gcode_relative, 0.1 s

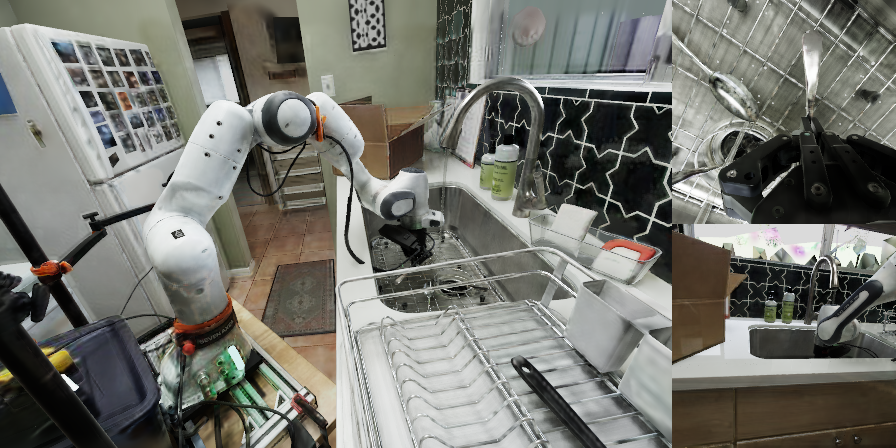R 616 -166 73, 1 0 -100, 23 97 0, 6. Camera -122 -626 682, 60 67 -44, 70 -70 -13

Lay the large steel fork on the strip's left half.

G91 G1 X3.0 Y2.7 Z23.1 A0.5 B0.2 C4.2 S0.3
